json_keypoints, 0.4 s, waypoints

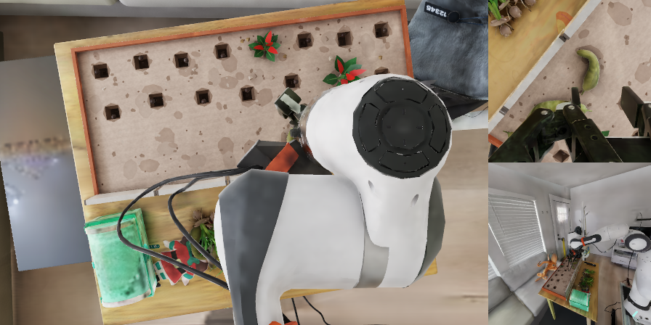R 604 -21 133, -1 -1 -100, 66 75 -1, 45. Camera 602 102 777, -6 -5 -100, 0 -100 5
{"arm": {"points": [605.1, -20.6, 253.4, 582.8, -45.5, 133.7, 625.1, 3.2, 133.0]}}

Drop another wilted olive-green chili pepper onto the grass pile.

{"arm": {"points": [606.4, -20.7, 167.3, 584.9, -45.9, 47.4, 627.5, 3.2, 47.1]}}
